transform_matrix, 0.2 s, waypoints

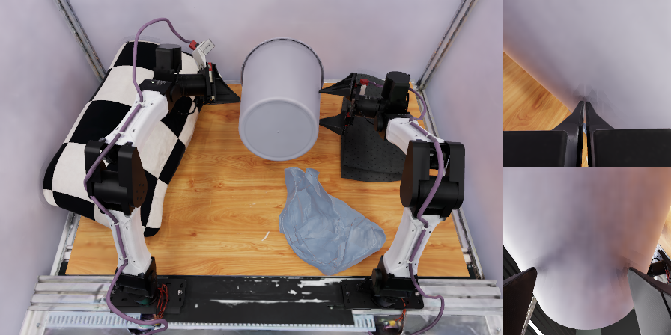R 440 -157 240, 29 95 -8, -33 2 -94, 87. L 465 74 250, 31 -90 -29, -51 -42 75, 0. Camera -168 5 962, 50 3 -87, 1 -100 -3
right matrix: 0.896 -0.332 0.294 0.440 -0.305 0.021 0.952 -0.157 -0.322 -0.943 -0.082 0.240; gripper: 0.087
left matrix: 0.799 -0.514 0.312 0.465 0.082 -0.420 -0.904 0.074 0.596 0.748 -0.293 0.250; gripper: 0.000

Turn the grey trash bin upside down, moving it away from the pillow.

right matrix: 0.782 -0.555 0.284 0.448 -0.325 0.026 0.945 -0.141 -0.532 -0.831 -0.160 0.248
left matrix: 0.908 -0.354 0.226 0.459 0.097 -0.347 -0.933 0.034 0.408 0.869 -0.280 0.257
